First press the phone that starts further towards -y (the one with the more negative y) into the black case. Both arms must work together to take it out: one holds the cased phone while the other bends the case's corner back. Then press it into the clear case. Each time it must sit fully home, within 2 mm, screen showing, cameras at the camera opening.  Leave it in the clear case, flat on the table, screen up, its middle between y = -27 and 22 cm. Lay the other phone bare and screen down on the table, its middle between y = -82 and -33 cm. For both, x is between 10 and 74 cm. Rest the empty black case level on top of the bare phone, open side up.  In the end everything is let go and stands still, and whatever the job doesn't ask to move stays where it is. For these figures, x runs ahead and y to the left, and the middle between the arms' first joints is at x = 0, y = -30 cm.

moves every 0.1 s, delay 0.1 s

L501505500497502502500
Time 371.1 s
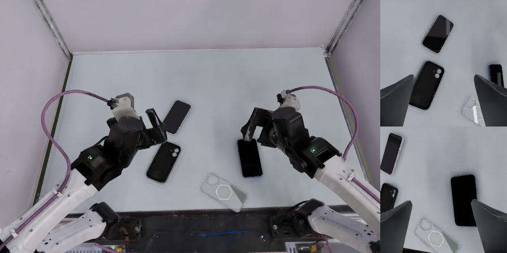C562 R551700355479563575594534498089 L469690353518548586593464500088

L502510499494504504500
L503519498488507507500
L504523498484510510500
L504523498481512511500
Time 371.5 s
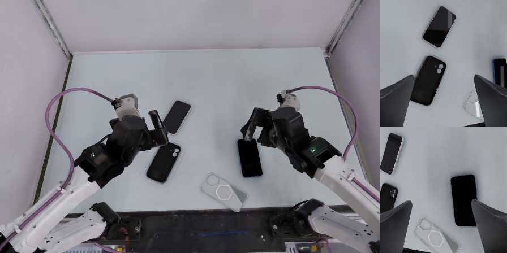C562 R551700355479563575594534498089 L470695352519556581595468500088

L506521498481514511500
L506520496481515511500
L506522495481516511500
L506523494480516512500
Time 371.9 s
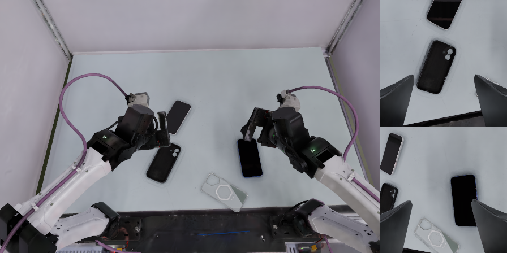C562 R551700355479563575594534498089 L471706351519576562598480495088

L505523495480516512500
L505522495480516511500
L504522495480515511500
L503522495480515511500
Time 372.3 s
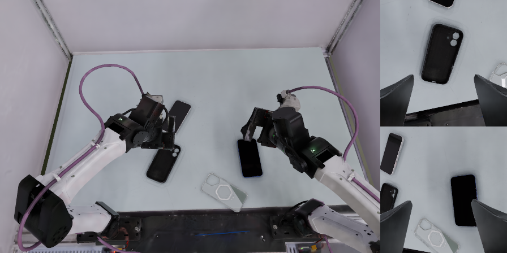C562 R551700355479563575594534498089 L473715350516590541598489485088

L503522495480515511500
L502523495479515512500
L501523495479515512500
L500523495480514511500
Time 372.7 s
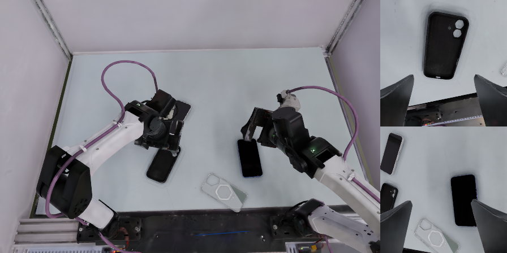C562 R551700355479563575594534498089 L474724350509598520597497474088

L500521494482513510500
L499517493484511508500
L499508494489508505500
L499505495493506503500
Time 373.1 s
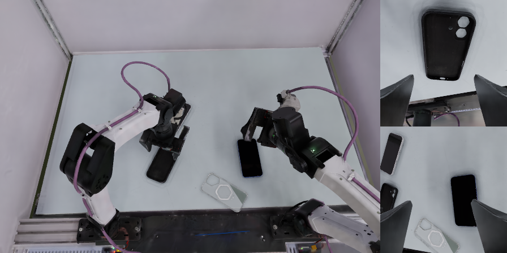C562 R551700355479563575594534498089 L475732349501600503594500465088

L499503496496504501500
L499504497497503501500
L499507498497503501500
L499509497497503501500
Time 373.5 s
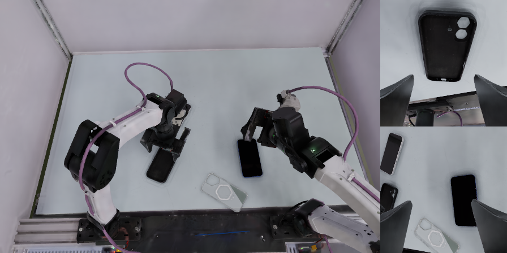C562 R551700355479563575594534498089 L475733349500600502593500464088

L499510497497503501500
L499511496497502501500
L498510495497502501500
L498508495497502501500
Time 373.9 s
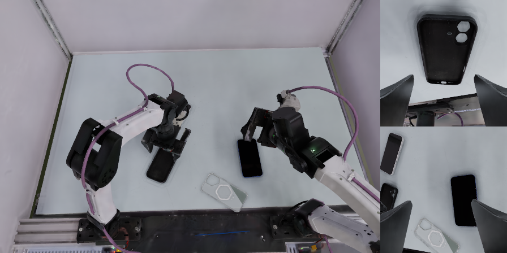C562 R551700355479563575594534498089 L475735349500600501593500463088

L498505495497502501500
L498503496497502501500
L498503495497502501500
L498502495497502501500
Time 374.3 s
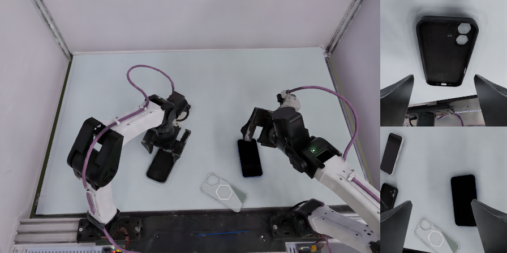C562 R551700355479563575594534498089 L475736349500600501593500463088

L498502495497501501500
L498501496
L498500497
L499500498
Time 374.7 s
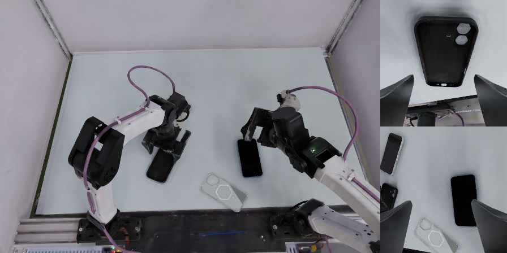C562 R551700355479563575594534498089 L475737349500600499592500462088

L499499498
hold
hold
L500506499500501500500
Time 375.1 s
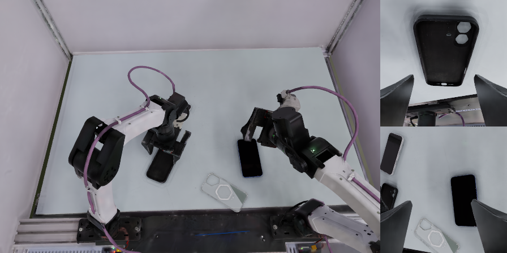C562 R551700355479563575594534498089 L474737348500600498592500462088

L500511499
L500516498
L501514499
L503512502
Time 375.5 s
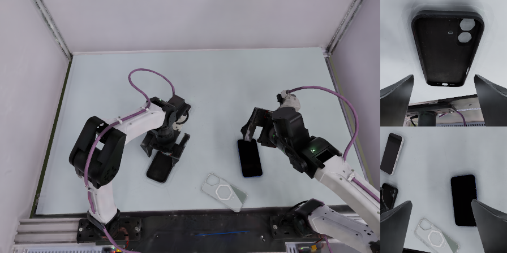C562 R551700355479563575594534498089 L473740346498600496592500461088

L504510504503501498500
L504511504503502498500
L503512502502502499500
L504512502
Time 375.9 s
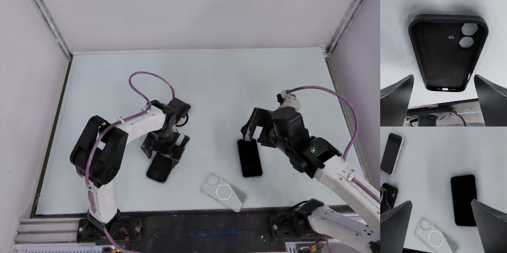C562 R551700355479563575594534498089 L473742346498600496592500461088

L504511502
L504508503
L504505503
L504503503
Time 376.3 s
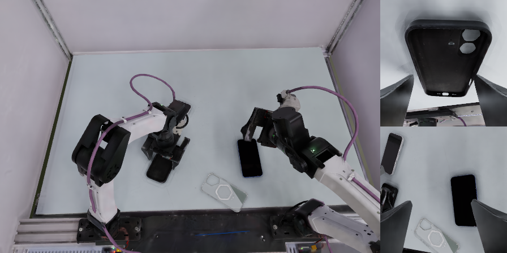C562 R551700355479563575594534498089 L473744346498600496592500460088

L504502502
L503502502
L503502502
L503502502
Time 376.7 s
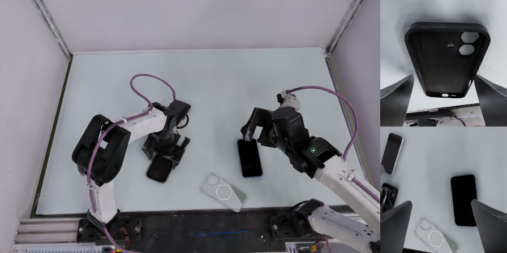C562 R551700355479563575594534498089 L473744346499600497592500460088

L502502501
hold
hold
hold
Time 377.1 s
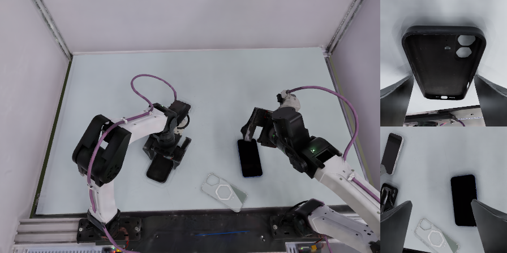C562 R551700355479563575594534498089 L474745347499600498591500460088

hold
L499500500500500500470
L499500500500500500470
L499499500500500500478
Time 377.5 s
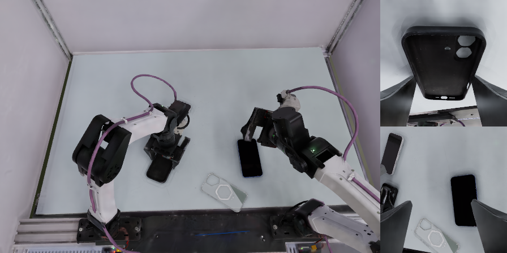C562 R551700355479563575594534498089 L474745347499600498591500460078

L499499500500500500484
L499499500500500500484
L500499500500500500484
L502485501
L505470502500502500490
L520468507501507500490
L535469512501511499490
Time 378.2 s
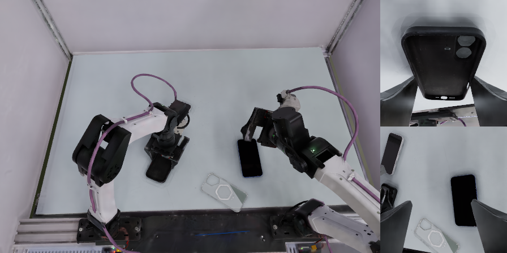C562 R551700355479563575594534498089 L475743347499600497591500459074

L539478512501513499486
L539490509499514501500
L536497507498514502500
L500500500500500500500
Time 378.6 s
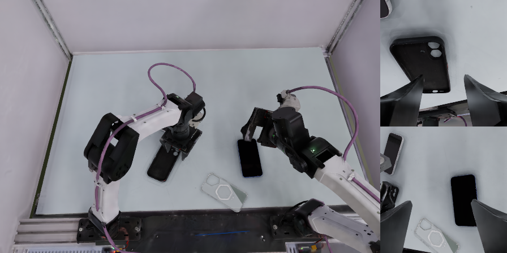C562 R551700355479563575594534498089 L487738351500600500585500447059

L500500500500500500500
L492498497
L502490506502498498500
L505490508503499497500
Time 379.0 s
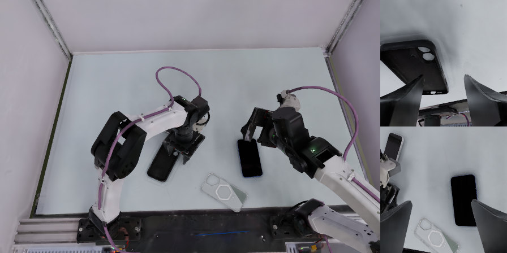C562 R551700355479563575594534498089 L487740349497600495583500444059

L506490508503499497500
L506486508504499497530
L505481508504499497530
L495473507504495497522
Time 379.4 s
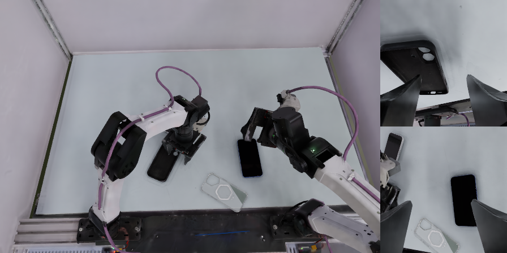C562 R551700355479563575594534498089 L487740349498600496583500444077

L484465505504491497500
L475468503504488497500
L472475502504487497500
L473488498502488498500
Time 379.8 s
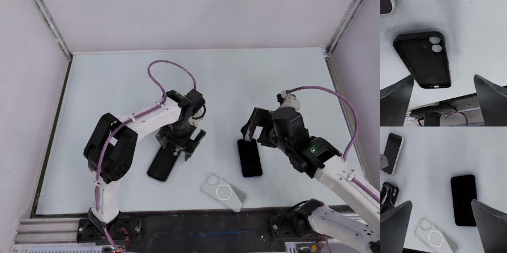C562 R551700355479563575594534498089 L483732352502600501587499450088

L477497496500490499500
L485499498500492499500
L492500500501494499500
L498500502503496498500
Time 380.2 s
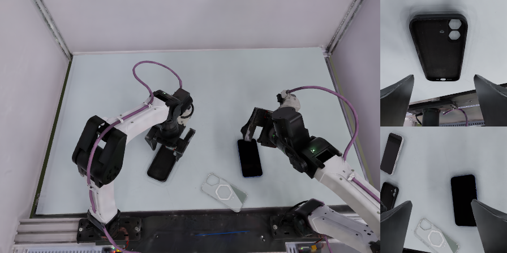C562 R551700355479563575594534498089 L477733350500600498590499456088

L500502502503497498500
L499504502503497498500
L500504503503497498500
L500504503503497498500
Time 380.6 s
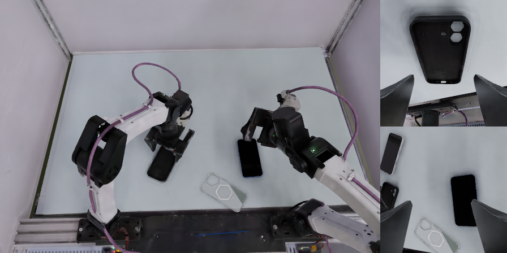C562 R551700355479563575594534498089 L477735350500600499590499456088

L500501503502497498500
L500499503502497498500
L500497502502497499500
L499497502502497499500
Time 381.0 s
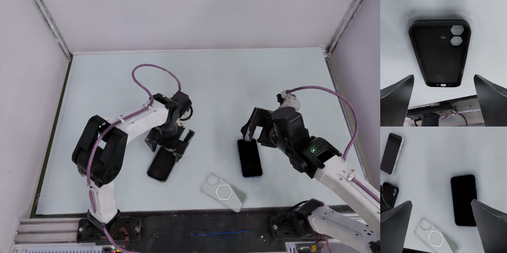C562 R551700355479563575594534498089 L477736350501600500590499456088

L499497502501497499500
L499497501501497499500
L499498501501497499500
L499497501
L499497501
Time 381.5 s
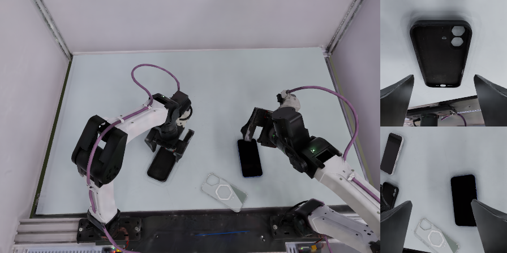C562 R551700355479563575594534498089 L477736350501600500591499458088

L500497501
hold
hold
hold
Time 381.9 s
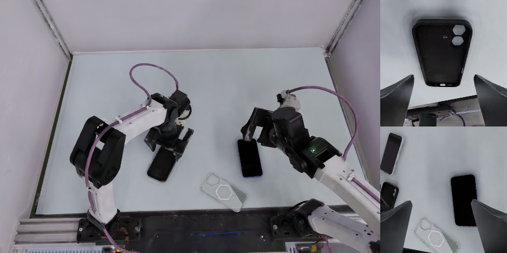C562 R551700355479563575594534498089 L477735351502600501591499459088

hold
L498508497499501501500
L497514495
L496518494498501502500
L497516496498501502500
L499514499
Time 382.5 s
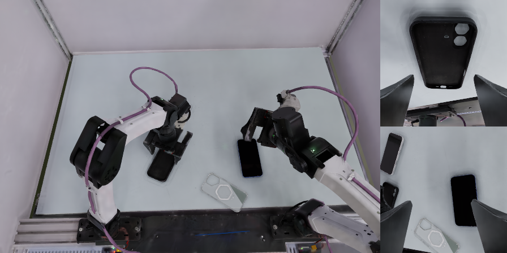C562 R551700355479563575594534498089 L476739349501600499591499459088

L500514500
L499516498
L499517499
L499518498498501502500
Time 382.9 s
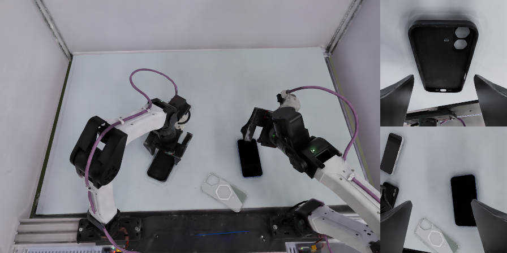C562 R551700355479563575594534498089 L476740349502600501591499459088

L499518498498501502500
L499516498497501502500
L499513498497501502500
L499511498497501502500
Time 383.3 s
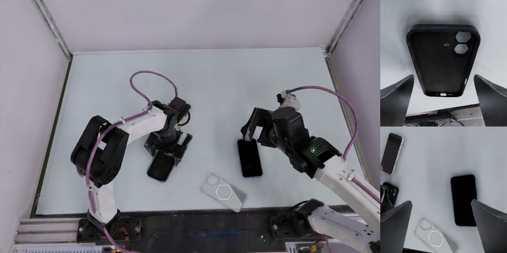C562 R551700355479563575594534498089 L476742349502600501591499459088

L499510498497501502500
L499510498497501502500
L498510498497501502500
L499508498498501502500
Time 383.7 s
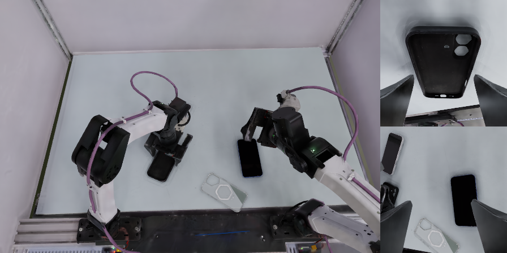C562 R551700355479563575594534498089 L476743349501600500591499459088

L499504499
hold
hold
hold
L500500500500501500471
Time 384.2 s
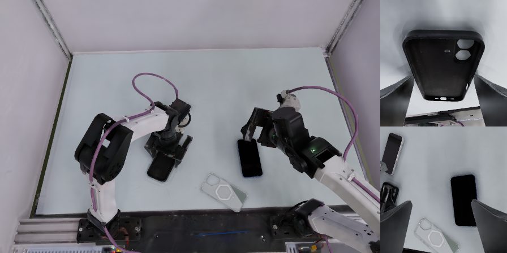C562 R551700355479563575594534498089 L476745348500600498591499459088

L500500500500501500471
L500500500500501500478
L500500500500501500484
L500500500500501500484
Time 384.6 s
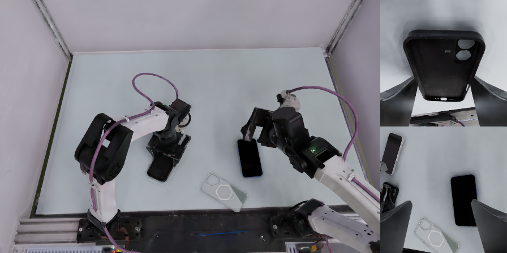C562 R551700355479563575594534498089 L476745349500600499591499458075

L500500500500500500484
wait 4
L500493500
L500487499
L508475501500503500490
L518465505501505500490
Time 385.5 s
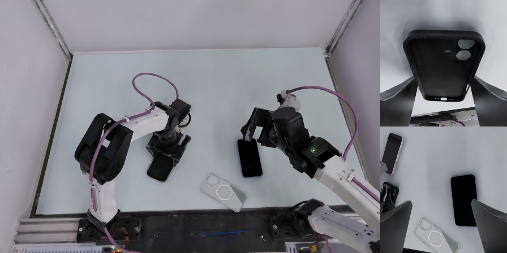C562 R551700355479563575594534498089 L475745348500600498591499458075

L532467510501510499490
L542477509501514499490
L543491505498516502490
L529499499497513503490
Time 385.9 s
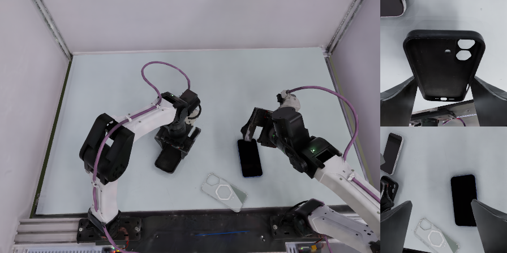C562 R551700355479563575594534498089 L487737353502600502586499448075

L529499501497513503490
L530496503499513502490
L535494508500513500490
L533497505500513500490
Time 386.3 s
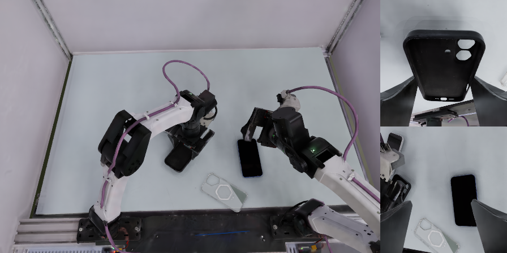C562 R551700355479563575594534498089 L496738355500600499580499440075

L520503501499509501490
L511506500498506502490
L507508499499504501490
L507507500499504501490
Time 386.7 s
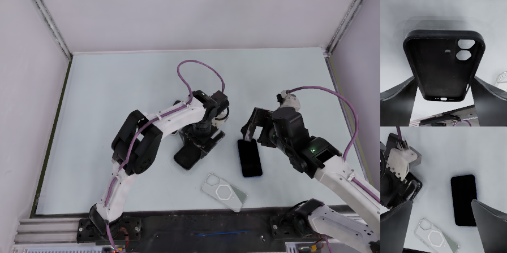C562 R551700355479563575594534498089 L502740356500600499574499433075

L507505501500503500490
L507505501
L507506502
L506506502
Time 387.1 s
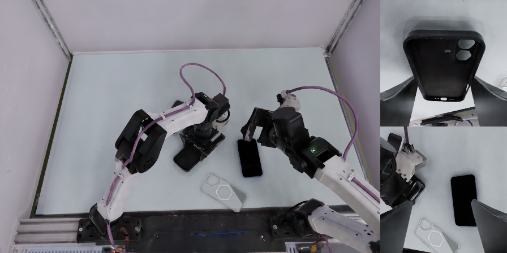C562 R551700355479563575594534498089 L502743355498600497573500432075

L506506501
L505505500
L503504499
L502503498
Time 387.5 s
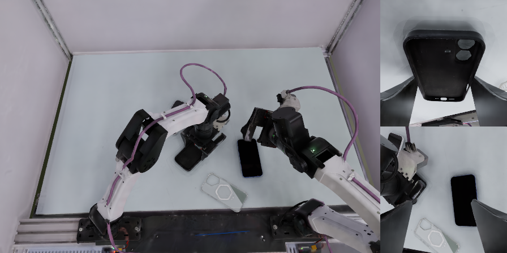C562 R551700355479563575594534498089 L503744356499600499573499432075

L502503497
L501503497
L501503497
L501503497500501500515
L501502498500501500515
